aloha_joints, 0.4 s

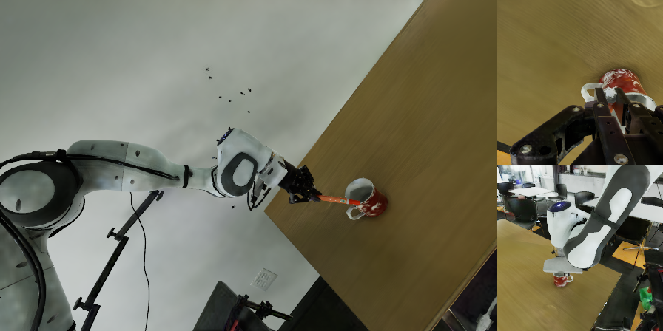R joints 25 40 -19 -118 8 157 80, 580 27 175, 2 -14 -99, 97 22 -1, 16. Camera 355 -511 710, 28 86 -44, 46 -52 -72
[0.440, 0.702, -0.338, -2.061, 0.138, 2.732, 1.396, 0.18]

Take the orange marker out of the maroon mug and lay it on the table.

[0.738, 0.804, -0.548, -2.240, 0.039, 2.930, 1.634, 0.00]
